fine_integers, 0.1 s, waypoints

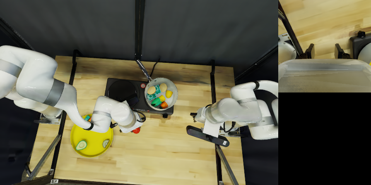R -45 -303 201, 0 0 -100, 26 96 0, 46. L -94 24 151, -7 -18 -98, -50 85 -12, 41. Camera -204 3 1084, 31 1 -95, 7 -100 1
-4515,-30268,20118,-4175,-31125,6,4568,-9379,2391,15129,7819,-29151,2408,4056

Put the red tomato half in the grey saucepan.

-4508,-30192,20200,-4079,-31138,39,4576,1224,-9460,20246,14431,-25387,3493,2968
